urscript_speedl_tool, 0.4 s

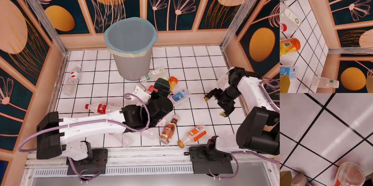R 363 745 328, -17 98 -3, 63 8 -77, 81. L 71 584 347, 27 32 91, 29 -93 24, 79. Camera 855, -2 87 49, 100 2 0

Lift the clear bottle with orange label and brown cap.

speedl(in_tool([-0.066, 0.030, 0.062, -0.33, -0.47, 0.34]), a=5) # right
rq_move(43) # right
speedl(in_tool([0.000, 0.000, 0.000, 0.00, 0.00, 0.00]), a=5) # left
rq_move(46) # left
